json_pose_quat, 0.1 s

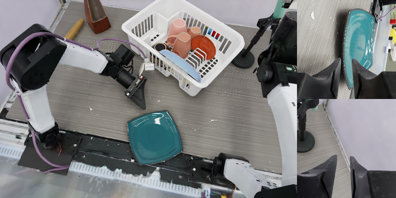R 351 -402 298, 81 -54 -24, -41 -81 42, 24. L 193 1 44, -32 -85 -42, -47 -25 85, 21. Camera -98 -68 715, 43 8 -90, 19 -98 1
{"right": {"position": [0.351, -0.402, 0.298], "rotation": [0.307, 0.784, -0.054, 0.536], "gripper": 0.024}, "left": {"position": [0.193, 0.001, 0.044], "rotation": [0.538, 0.790, -0.295, 0.001], "gripper": 0.021}}

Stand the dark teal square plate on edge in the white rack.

{"right": {"position": [0.347, -0.402, 0.290], "rotation": [0.310, 0.793, -0.051, 0.521], "gripper": 0.023}, "left": {"gripper": 0.020}}
